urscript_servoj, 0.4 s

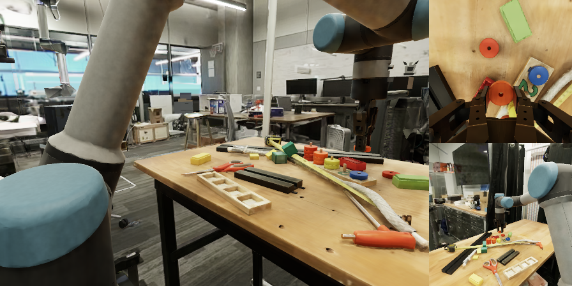R joints -199 -66 84 -107 -90 64, 653 -76 83, -1 0 -100, -99 -12 1, 33. Camera -15 -306 218, 62 76 -21, 77 -64 -2
servoj([-3.4645, -1.1543, 1.4623, -1.8735, -1.5702, 1.1245])
rq_move(157)

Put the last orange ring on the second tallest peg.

servoj([-3.4513, -1.1627, 1.4736, -1.8773, -1.5702, 1.1892])
rq_move(255)
